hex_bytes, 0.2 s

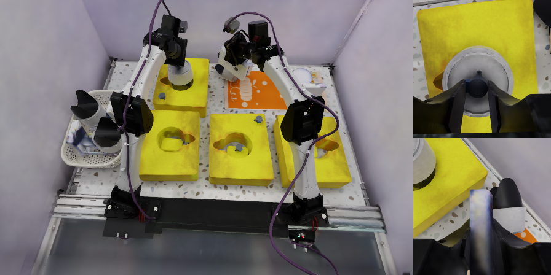R 83 681 743, -60 47 65, 68 -13 72, 24. L -123 711 735, 11 76 64, 98 1 -18, 29. Camera 893, -1 88 47, 100 1 0

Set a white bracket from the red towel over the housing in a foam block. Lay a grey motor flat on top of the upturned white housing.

800800800800800800FFF7F47FF8108018107F7FFF
